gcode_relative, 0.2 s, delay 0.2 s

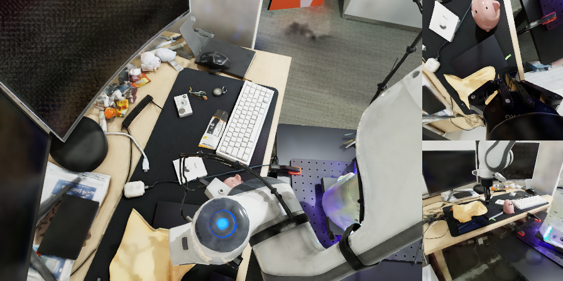R 393 157 130, 1 -1 -100, -85 53 -2, 17. Camera 396 226 839, 3 -46 -89, -100 -6 0

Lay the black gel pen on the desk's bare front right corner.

G91 G1 X4.2 Y-28.2 Z0.4 A0.0 B0.2 C-8.1 S18.3
